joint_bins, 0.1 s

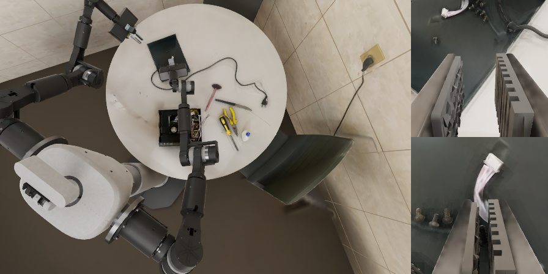R joints -42 113 51 -30 25 37 -14, 648 183 41, 48 51 -72, 73 -68 0, 5. L joints -131 -89 78 -71 -41 111 80, 629 368 139, 5 -71 -71, -100 -7 -1, 15. Camera 298 -293 1338, 10 7 -99, 58 -81 0

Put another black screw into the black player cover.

128 129 129 131 128 126 126 0 128 128 128 128 128 128 128 47
